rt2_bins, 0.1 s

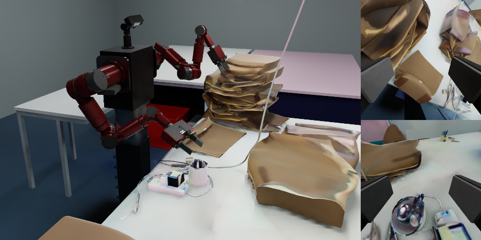R 510 -360 208, 87 -22 -45, -27 -96 -7, 78. L 463 400 419, 55 -1 -84, 49 -81 33, 78. Camera 936 -1742 866, -32 88 -34, 94 34 0

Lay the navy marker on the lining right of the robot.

0 128 128 124 128 128 126 132 128 128 128 128 128 128 1
